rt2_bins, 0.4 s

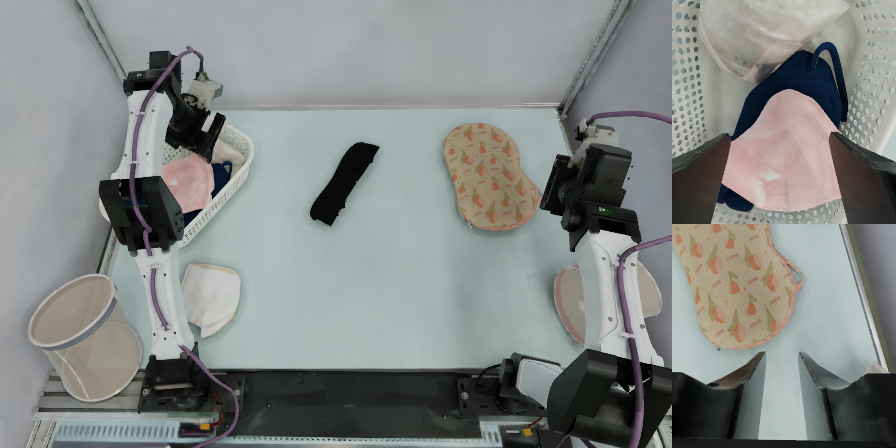R 332 -391 217, 78 -19 -60, -24 -97 0, 28. L 509 359 139, 35 -6 -93, -41 -91 -10, 81. Camera -174 1 963, 51 3 -86, 2 -100 -2

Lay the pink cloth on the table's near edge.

0 128 128 128 128 128 128 174 128 129 128 128 127 129 18
